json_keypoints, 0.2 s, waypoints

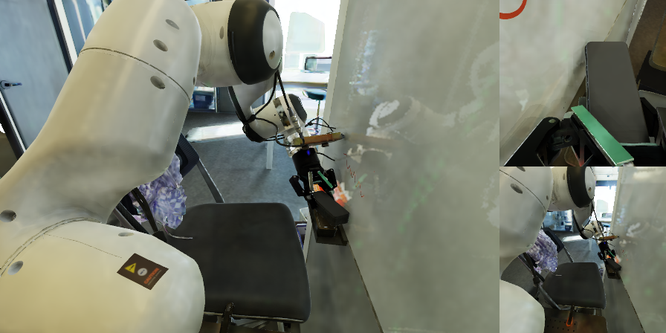R 475 -302 180, -70 -38 -61, -46 89 -2, 51. Camera -119 -180 583, 88 13 -45, 15 -99 1
{"arm": {"points": [559.0, -256.8, 253.2, 492.0, -333.8, 180.7, 458.9, -270.5, 179.3]}}

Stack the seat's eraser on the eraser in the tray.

{"arm": {"points": [569.2, -249.4, 245.5, 494.1, -306.5, 169.5, 479.2, -277.9, 169.5]}}
